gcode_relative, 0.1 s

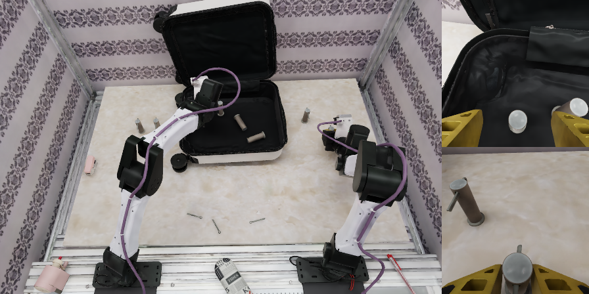R 462 -388 55, 89 6 -45, 5 -100 -4, 20. L 560 77 133, 77 12 -62, 14 -99 -1, 51. Camera -174 -15 977, 54 3 -84, -2 -100 -4

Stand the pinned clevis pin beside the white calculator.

T1 G91 G1 X0.3 Y0.3 Z-0.1 A0.0 B-0.1 C0.2 S0.0
